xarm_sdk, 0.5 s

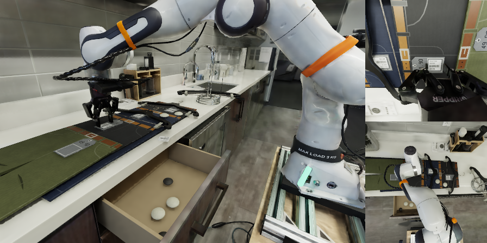R 709 263 238, 0 0 -100, -1 100 0, 54. Camera 80 649 523, 50 -78 -37, -83 -55 3
arm.set_servo_cartesian([708.9, 263.4, 238.2, 180.0, -0.1, -179.4])
arm.set_gripper_position(521)

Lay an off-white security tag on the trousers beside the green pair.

arm.set_servo_cartesian([702.8, 263.8, 279.7, 180.1, -0.2, -180.0])
arm.set_gripper_position(526)
